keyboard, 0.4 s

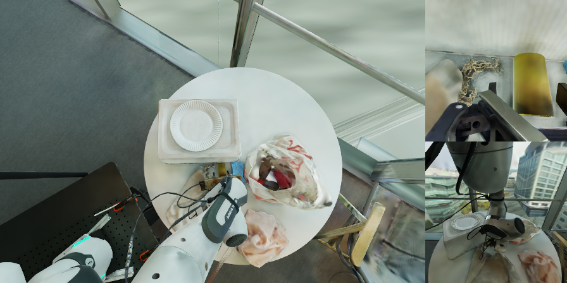R 40 861 -7, -9 81 58, 99 2 12, 59. Camera 912, 0 99 17, 100 0 0

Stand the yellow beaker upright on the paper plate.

> a1 f12 w4 x1
